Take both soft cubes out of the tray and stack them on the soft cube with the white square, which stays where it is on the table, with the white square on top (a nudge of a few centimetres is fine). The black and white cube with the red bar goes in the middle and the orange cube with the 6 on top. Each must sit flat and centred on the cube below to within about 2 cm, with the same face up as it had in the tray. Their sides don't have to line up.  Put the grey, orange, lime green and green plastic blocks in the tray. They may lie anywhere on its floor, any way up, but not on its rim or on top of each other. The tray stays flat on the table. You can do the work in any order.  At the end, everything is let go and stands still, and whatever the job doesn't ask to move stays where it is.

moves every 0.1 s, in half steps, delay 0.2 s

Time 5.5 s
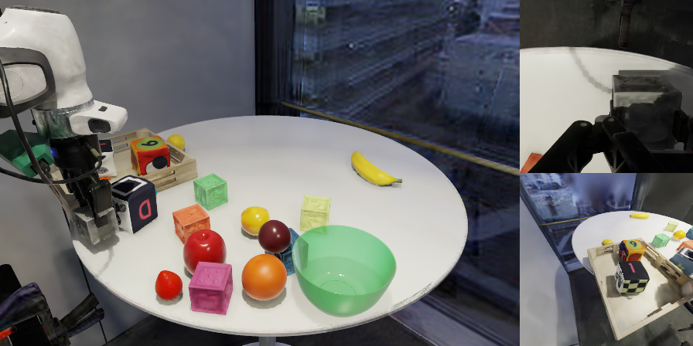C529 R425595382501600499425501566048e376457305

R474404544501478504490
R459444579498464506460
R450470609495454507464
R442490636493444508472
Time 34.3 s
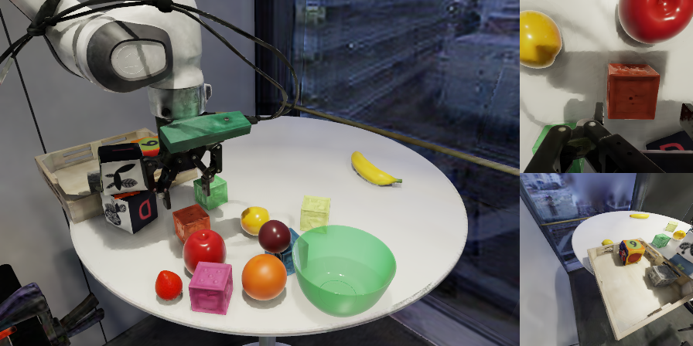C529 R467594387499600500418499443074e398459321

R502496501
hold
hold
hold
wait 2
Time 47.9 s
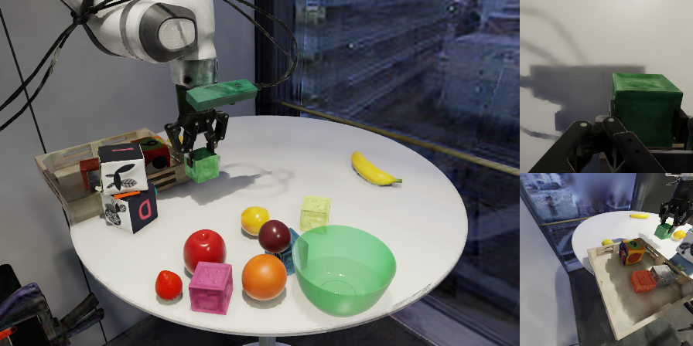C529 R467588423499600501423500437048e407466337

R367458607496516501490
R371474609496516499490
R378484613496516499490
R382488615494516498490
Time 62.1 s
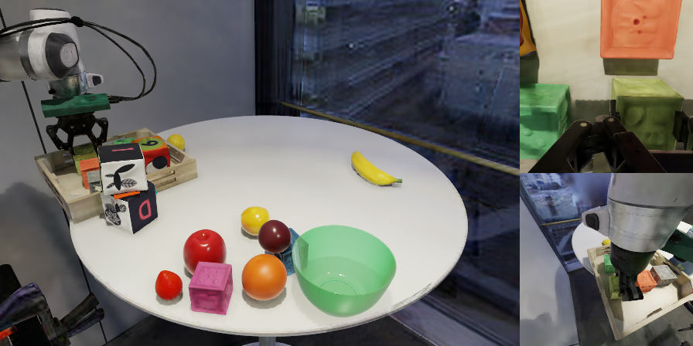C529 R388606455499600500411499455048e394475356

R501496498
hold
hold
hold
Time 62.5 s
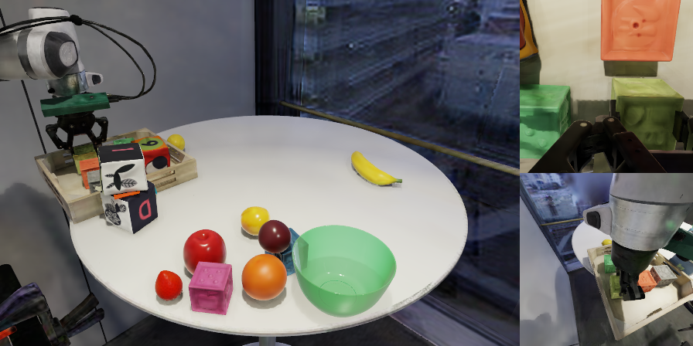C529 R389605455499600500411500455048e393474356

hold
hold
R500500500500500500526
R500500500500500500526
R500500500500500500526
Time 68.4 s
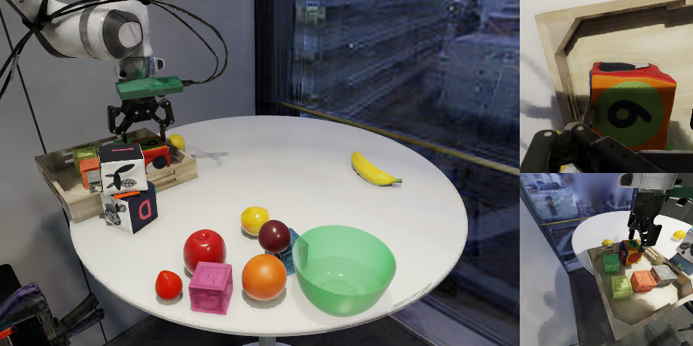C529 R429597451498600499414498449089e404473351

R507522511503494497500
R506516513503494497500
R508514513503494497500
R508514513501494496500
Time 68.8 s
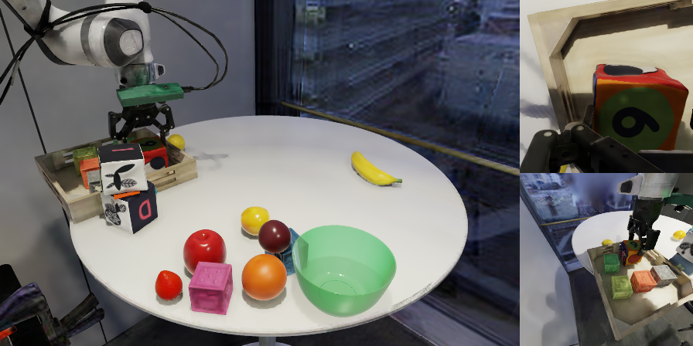C529 R429599451498600499414497449089e405474351

R508514513501494496500
R506512513
R504510512
R503504510
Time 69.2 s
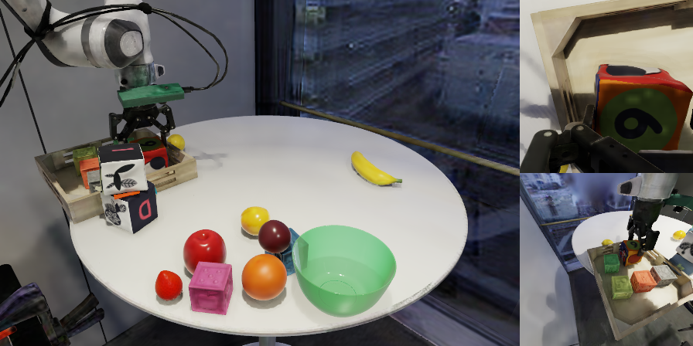C529 R430600451499600499415499447089e405474352

R501500509
R502496507
R501496504
hold
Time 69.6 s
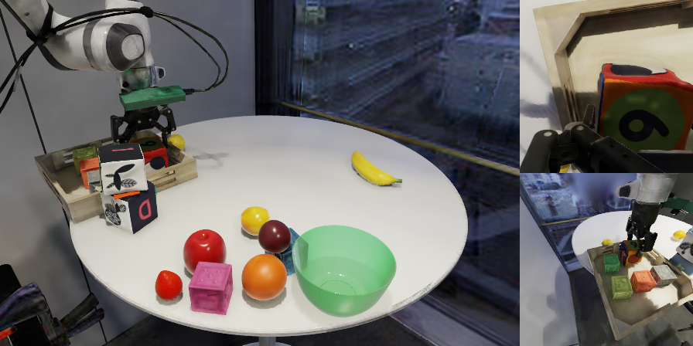C529 R430601452499600500416499446089e405475353

hold
hold
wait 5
R499500497500502500460
R499500497500502500460
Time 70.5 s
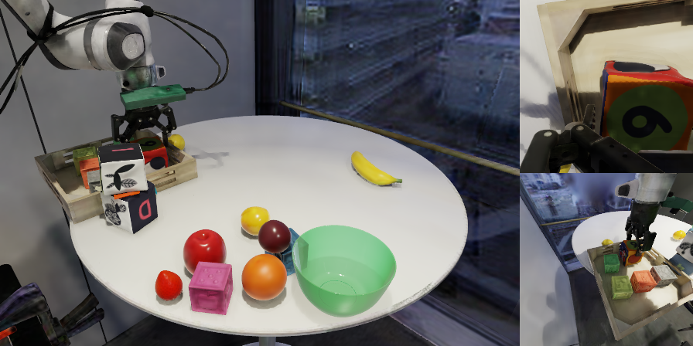C529 R430601453499600500416500446088e405475353

R498500499500502500460
R498500499500502500460
R499500497500502500460
R499500497500502500460
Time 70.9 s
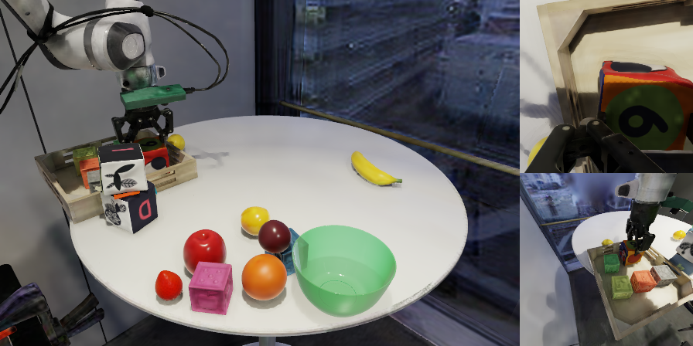C529 R430601453499600500416499446069e405475353

R498478493500502500460
R496456488
R496410488
R495370490
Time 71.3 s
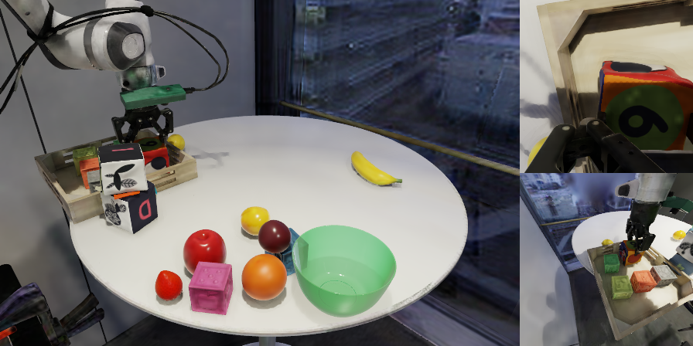C529 R430600452500600500416499446069e404474352

R493338489
R490324486
R491326465
R496334447
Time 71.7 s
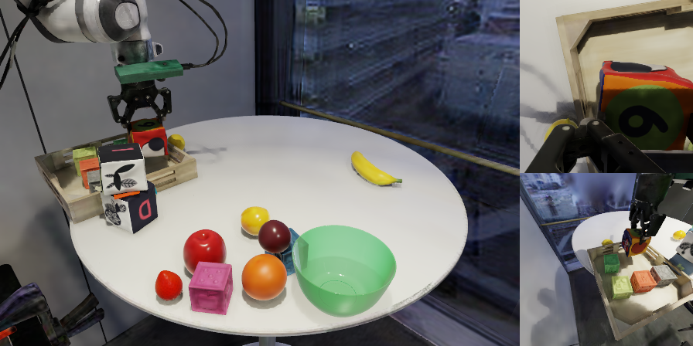C529 R431584452501600499415500447069e401470347

R500366406502496505490
R505392376502496505490
R503428344
R503454320
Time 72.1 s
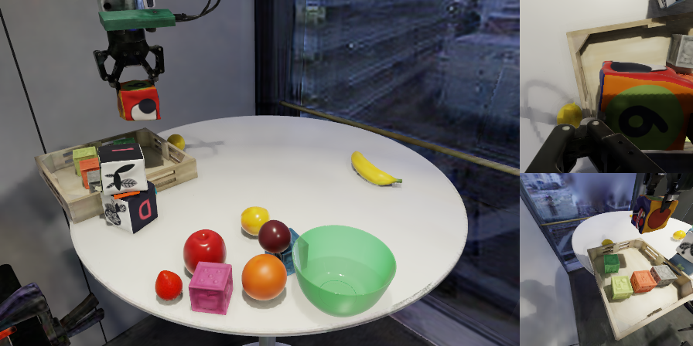C529 R431558443500600499415500448069e393462333

R504478314
R503492316
R500506347
R498516378
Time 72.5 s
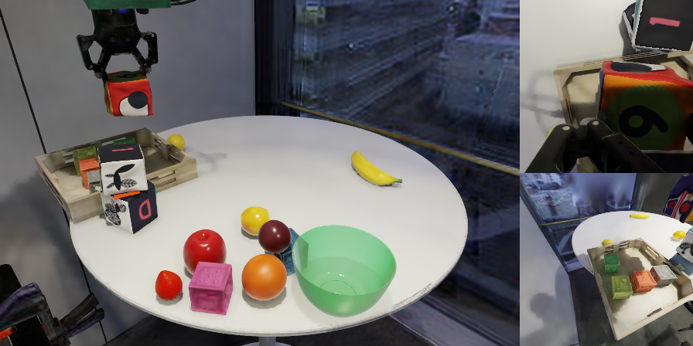C529 R434552423499600498415498448069e386457319

R494532417506498500490
R496546447507498498490
R499550474509498499490
R500548487509496499490
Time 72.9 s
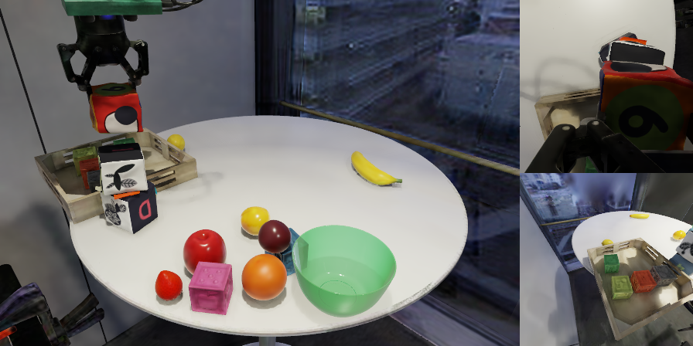C529 R434554404499600496415497448069e378456307

R500538494509496499490
R502530494509498499490
R503518499507498498490
R502510501507498498490
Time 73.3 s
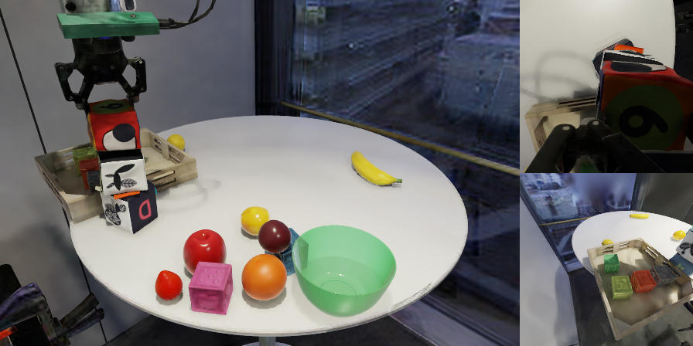C529 R433560402499600497415497447069e377456305

R503504503507498498490
R505504504509498499490
R505504504509498499490
R505504504509498499490
R504502499506498500490
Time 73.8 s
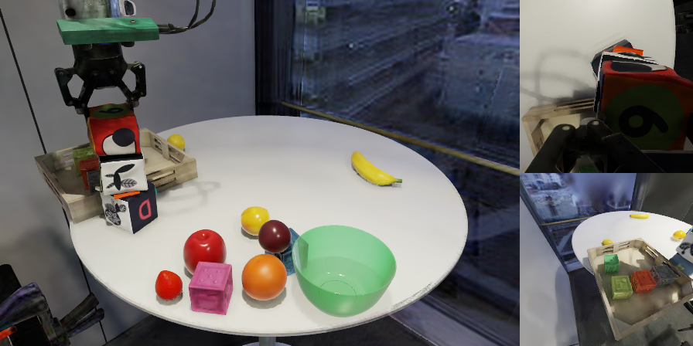C529 R433562402499600497415498447069e377456305

hold
hold
hold
hold
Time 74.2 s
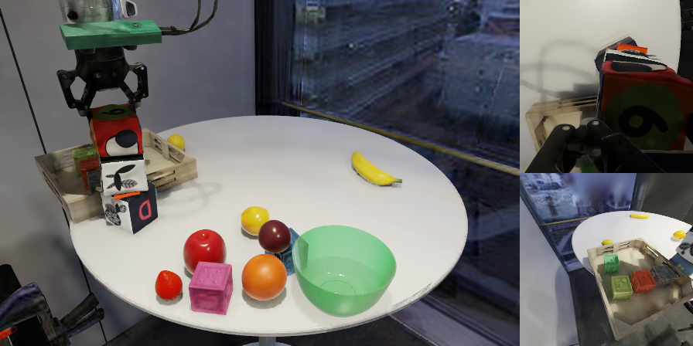C529 R434562402499600500415499447069e377456305

hold
hold
hold
hold
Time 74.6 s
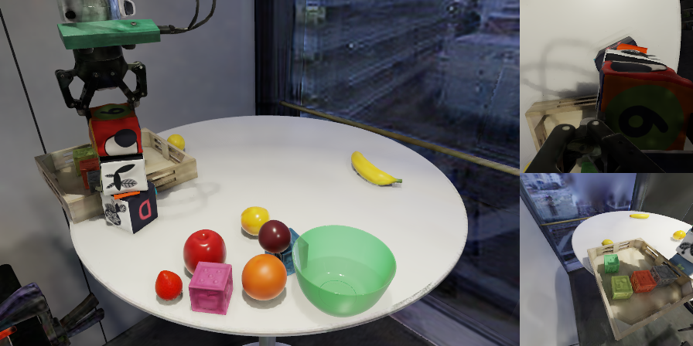C529 R433562402499600500416499446069e376456304

R499500502498500499519
R499500502498500499519
R499500502498500499519
R502500501500502500513
R499482496500502500505
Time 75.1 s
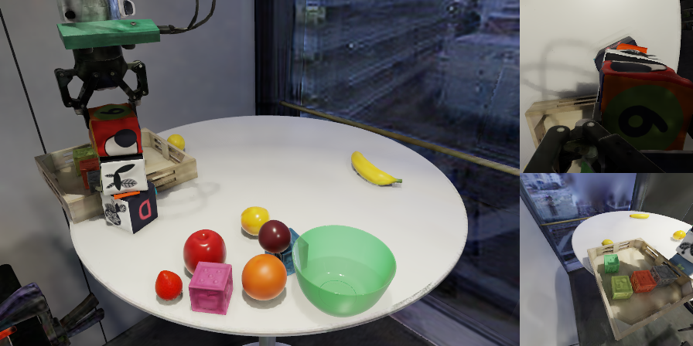C529 R433562402499600500416499446084e376456304

R498462493
R496430492
R496402492
R497398497
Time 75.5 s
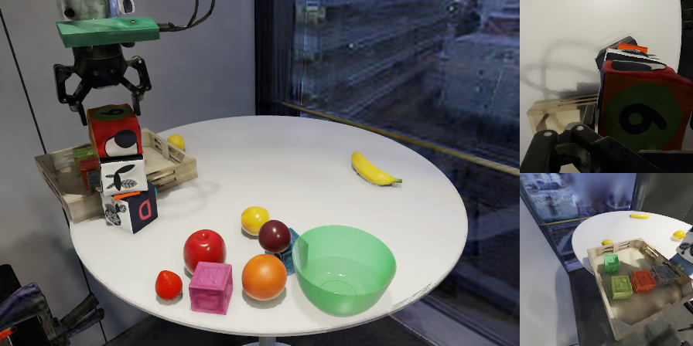C529 R433560402500600501416500446089e375456304

R501408503
R502440501
R503468499
R501488496494502504500
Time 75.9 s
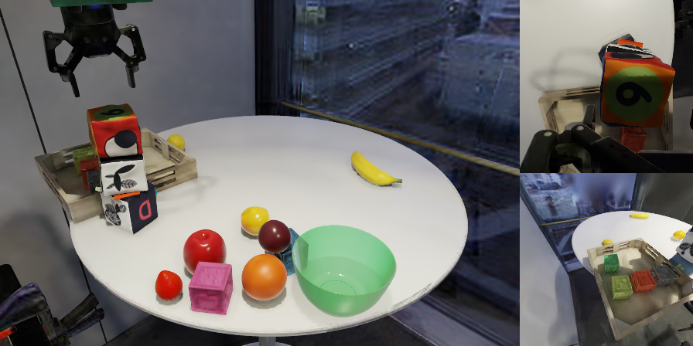C529 R433546403501600502416502446089e372457300

R500496494494502504500
R499496496495502502500
R501496496
R503496499
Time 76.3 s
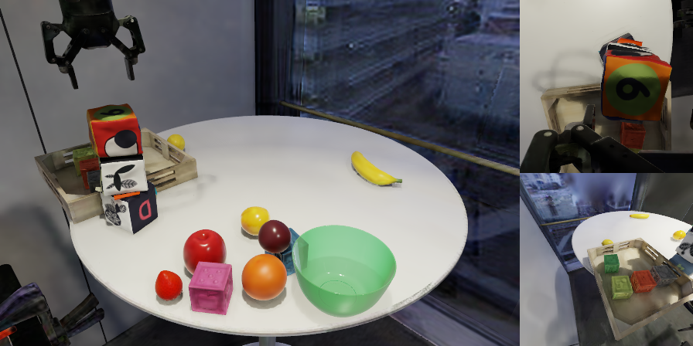C529 R433545402500600502416501446089e372457300

R502496501
hold
hold
hold
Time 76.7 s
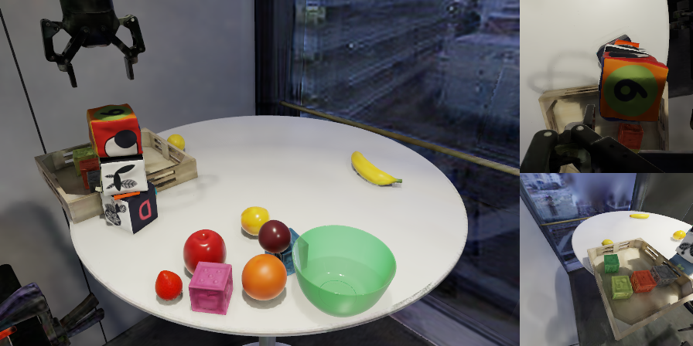C529 R433544402499600501416500447089e373457300

hold
hold
hold
hold
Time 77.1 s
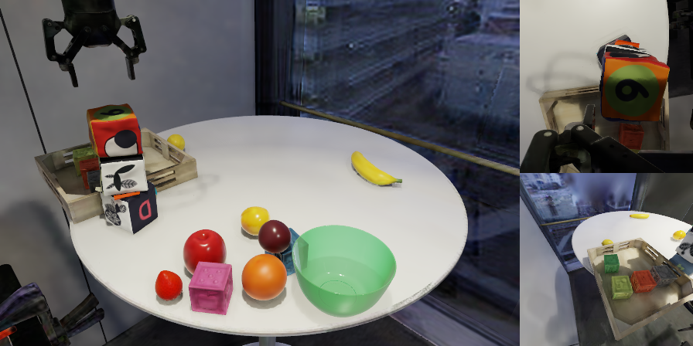C529 R433545402499600500415499447089e373457301

hold
hold
hold
hold
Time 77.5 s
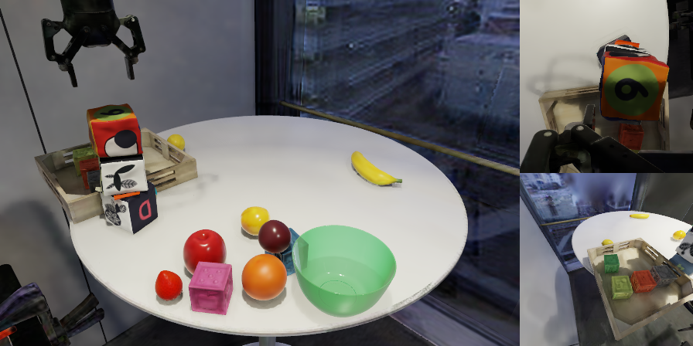C529 R433544402500600500415500447089e373457301

hold
hold
hold
hold
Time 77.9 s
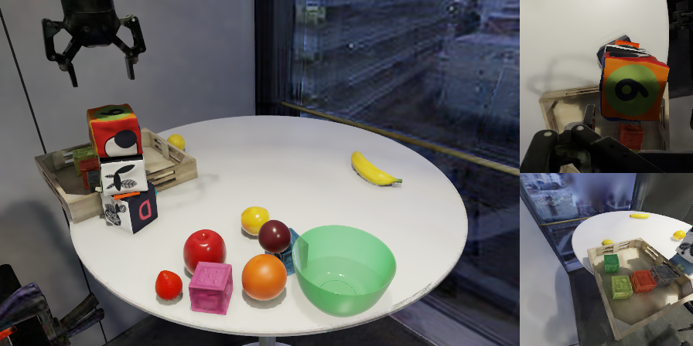C529 R433544402500600500415500447089e373457301

hold
hold
hold
hold
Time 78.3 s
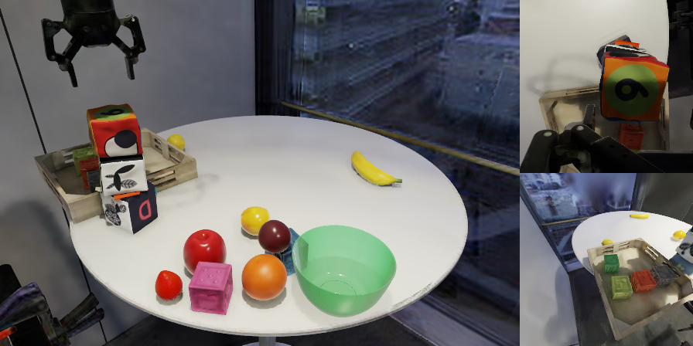C529 R433544402500600500415500447089e373457301

hold
hold
hold
hold
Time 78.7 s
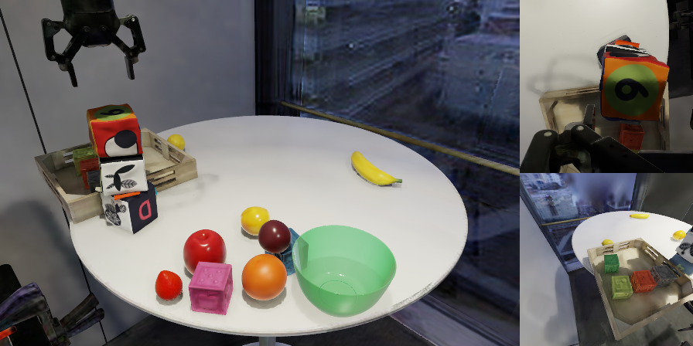C529 R433544402500600500415500447089e373457301

done
